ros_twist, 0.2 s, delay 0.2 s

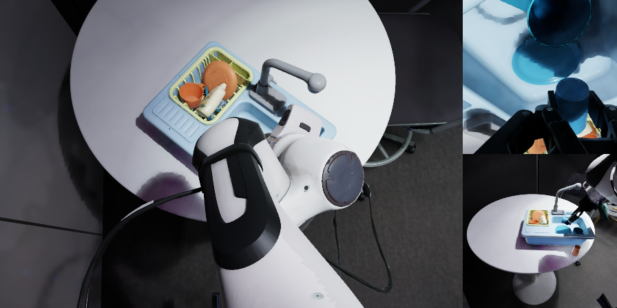R 623 12 129, 41 30 -86, -41 91 12, 37. Camera 392 44 821, 29 0 -96, 0 -100 0

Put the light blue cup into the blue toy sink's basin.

twist: {linear: {x: 0.000, y: 0.000, z: -0.051}, angular: {x: 0.00, y: 0.00, z: 0.00}}
gripper: {position: 0.000}
